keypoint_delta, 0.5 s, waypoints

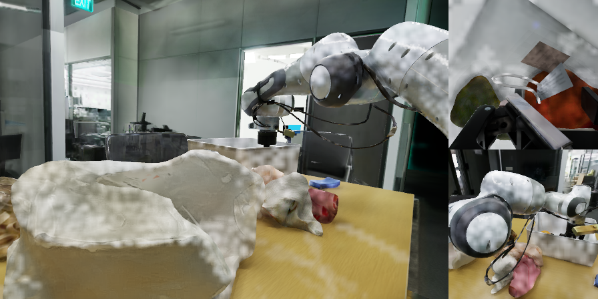R 177 213 1029, 3 100 -2, -21 -1 -98, 67. Camera 254, 1 12 99, 100 -6 0

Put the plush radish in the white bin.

R499502501497499524486500482
